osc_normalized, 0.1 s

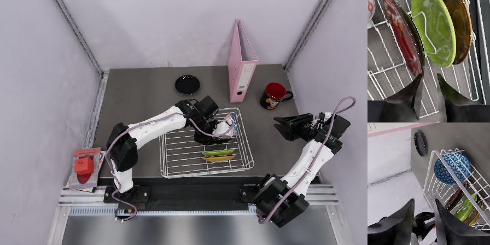R 237 -340 246, 81 29 -51, -48 -18 -86, 30. L 197 -60 157, -17 -52 -84, -97 23 6, 22. Camera -154 16 964, 48 3 -88, 0 -100 -3

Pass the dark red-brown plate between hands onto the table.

[0.000, 0.000, 0.000, 0.000, 0.000, 0.000, 0.31, 0.001, -0.009, -0.014, -0.003, 0.000, 0.004, 0.50]
